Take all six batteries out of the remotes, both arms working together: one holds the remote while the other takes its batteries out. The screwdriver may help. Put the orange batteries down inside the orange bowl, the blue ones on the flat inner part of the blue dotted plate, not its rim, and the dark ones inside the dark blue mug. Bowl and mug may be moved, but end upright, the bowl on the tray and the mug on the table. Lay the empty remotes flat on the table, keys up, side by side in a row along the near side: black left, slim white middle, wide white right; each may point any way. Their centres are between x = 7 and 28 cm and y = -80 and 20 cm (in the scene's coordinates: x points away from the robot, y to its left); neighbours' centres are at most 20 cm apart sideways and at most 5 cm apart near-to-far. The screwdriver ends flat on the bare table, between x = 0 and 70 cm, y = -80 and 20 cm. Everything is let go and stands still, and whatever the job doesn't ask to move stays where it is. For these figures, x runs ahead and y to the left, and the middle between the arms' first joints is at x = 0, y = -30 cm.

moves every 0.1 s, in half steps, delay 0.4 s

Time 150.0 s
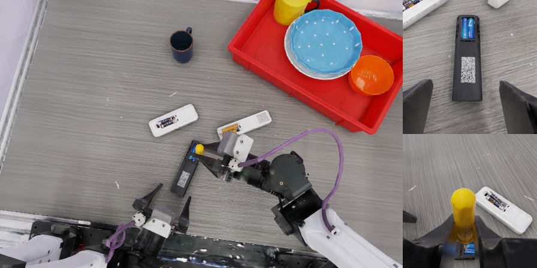C577 R500648277408513536537501593015 L488676255536520591593500463071

L503520506
L508536511
L511548513
L512548516
L509534512498504492500
L507526508498504492500
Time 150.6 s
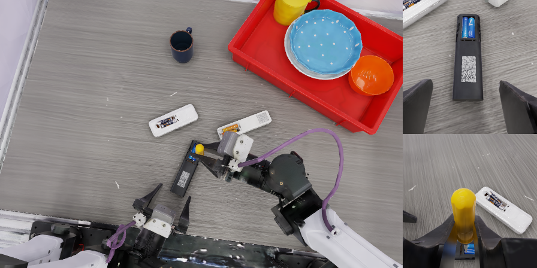C577 R500648277408513536537501593015 L488678255536521591593501463071

L504514505498504492500
L504510505498502492500
L500510504498502495500
L497512505
L495510504
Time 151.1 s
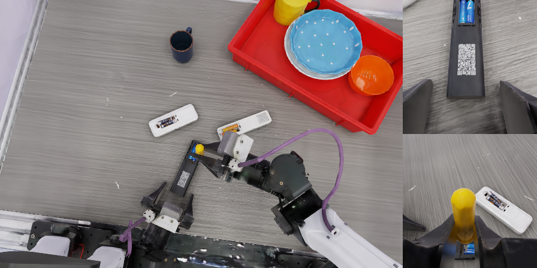C577 R500648277408513537537501593015 L489686256536521591593504463071

L493508505
L491510504496502503460
L491510504496502503460
L491510504498502504466
L491508504498502504487
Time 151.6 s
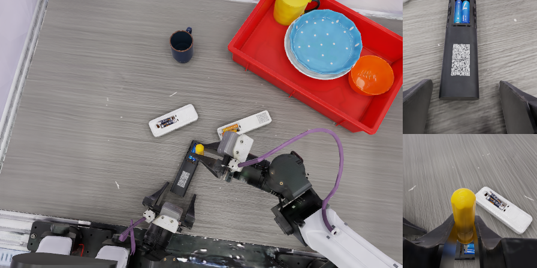C577 R500648277408513537537501593015 L491687256536519591593500463071

L492510502497502505487
L492510502499502506487
L493510501498502508490
L493510501501502507490
R491518504 L493510501500502509490
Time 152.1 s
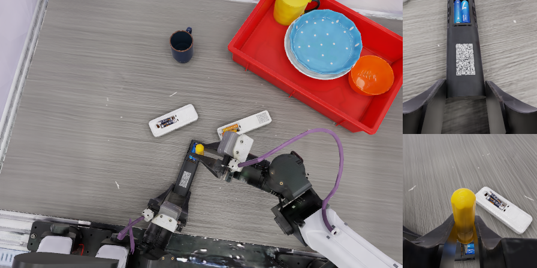C577 R500648277408513537537501593015 L491687257537519591593498463040

R483532507 L493508501501500507490
R477542508 L493508501501500507490
R477544508 L493506501
R480520503 L493506501
R482508499505498503490 L493504501
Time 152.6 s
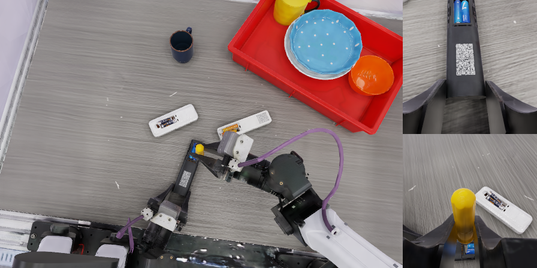C577 R500648277408513537537501593015 L491687257537519591593497462040

R484504500507498504490 L493500501
R485510499505498503490 L493498501
R488518498 L493498501
R488520496 L494498499
R488518496505496503490 L496500500
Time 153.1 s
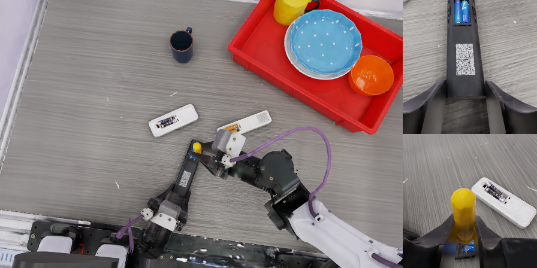C577 R498655279409516538539502592015 L491687257537519591593498462040

R488512496505496503490
R488506496504496505490
R488498496505496503490
R488496496505498503490
R490500497
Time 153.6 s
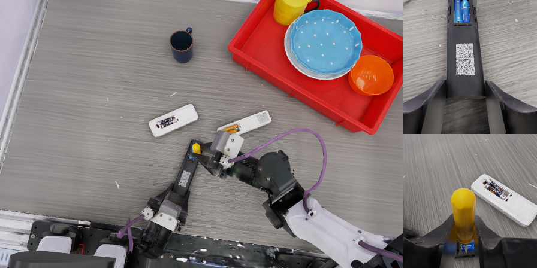C577 R498659279409516538539502592015 L490687257537520591593499462040

R491500495
R491500495
R495502497
hold
hold
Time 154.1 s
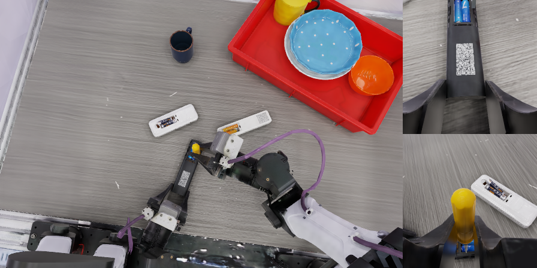C577 R498659279409515538539501592015 L490687257537520591592500462040

hold
hold
R498502504500494500490
R499504506498488499490
R498504512500488500490
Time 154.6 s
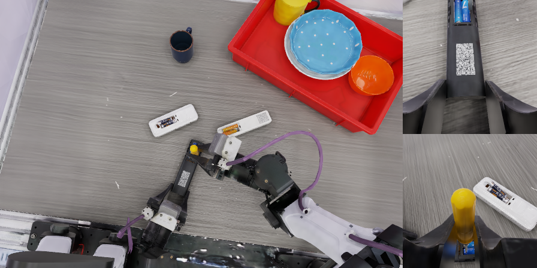C577 R497659278408514537538501593015 L490687257537520591592500462040

R496494516502490501490
R493486517504492502490
R492480514504494505490
R496488512503496504490
R499496511
R499500511
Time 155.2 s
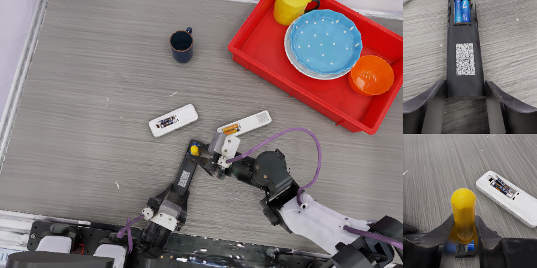C577 R497662278407516534535502594015 L490687257537520591592500462040

R499498511
R500502509
R500504509
R502508508
R503508506
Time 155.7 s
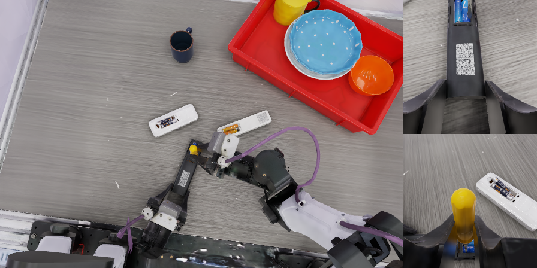C577 R496663279407515533534502594015 L490687257537520591592500462040

R503508506
R504508505
R504508505
R504508505
R504508505
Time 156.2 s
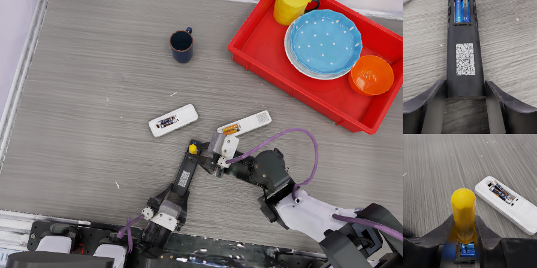C577 R496663279406512533533500594015 L490687257537520591592500462040

R504508505
R503508504
R501508503
R501508503
R501508503
R500508500
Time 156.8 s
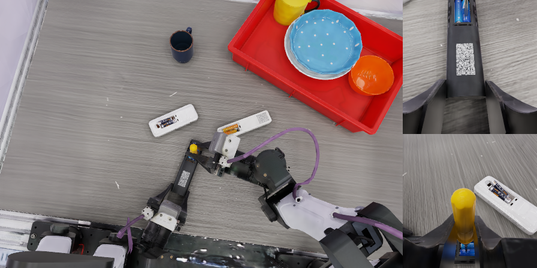C577 R496663280406512532533500595015 L490687257537520591592500462040

R500508500
R501508498
R501508498
R501508498
R501508498
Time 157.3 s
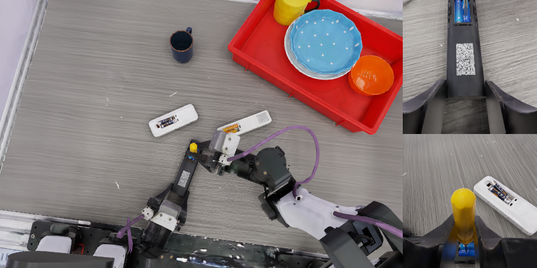C577 R496663280406512532532501595015 L490687257537520591592500462040

R501508498
R501506498
R504504497
R505502496500500500490
R504502493
R501504489
R501504482
R499506477
R499506472
R496506466
R493506462
R494506460
R497506464496496500490
R503506470496496500490
R509514480
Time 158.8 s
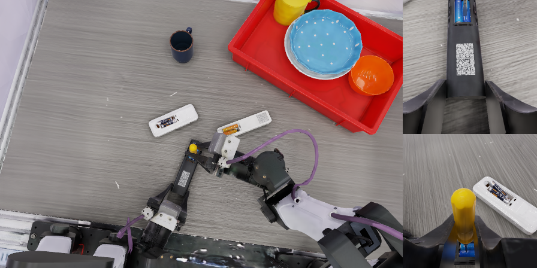C577 R496663279407512534535499594015 L490687257537520591593500462040

R511520483494498499490
R512524486494498499490
R513530489494496499490
R515534490495496497490
R516536491495496497490
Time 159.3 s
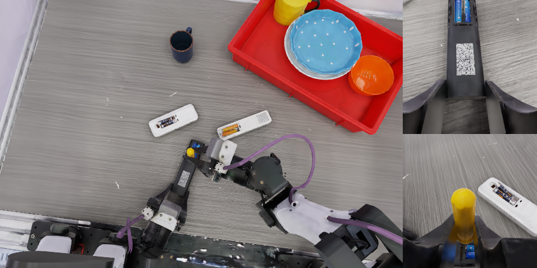C577 R495663277407511534534499594015 L490687257537520591593500462040

R517528493
R518528496
R517524498496500495490
R517524498494502494490
R517524498494502494490
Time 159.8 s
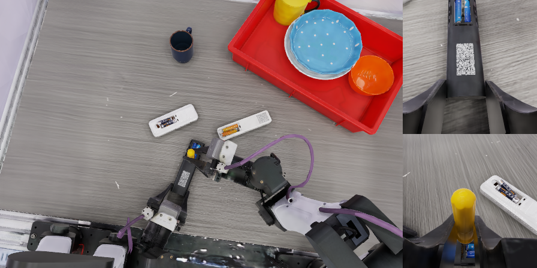C577 R494665277406510532532500595015 L490687257537520591592500462040

R517524498494502494490
R517524498494504494490
R517524498495504493490
R515524497493504492490
R515524497495504493490
